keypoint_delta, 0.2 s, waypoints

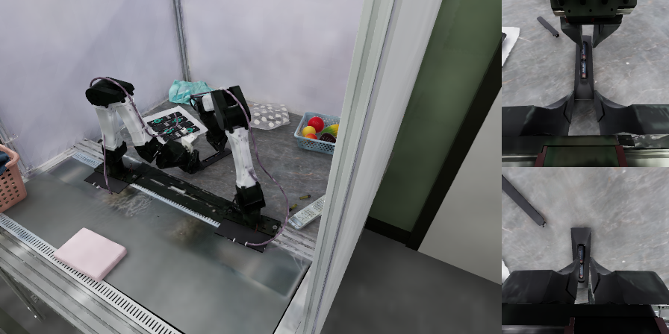R -135 855 1166, 32 90 31, 70 -1 -71, 20. L -222 882 1092, 66 38 65, 70 1 -72, 44. Camera 902, 0 64 77, 100 0 0

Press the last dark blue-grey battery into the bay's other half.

R500491506511494500483497528 L500500500470500532530500469
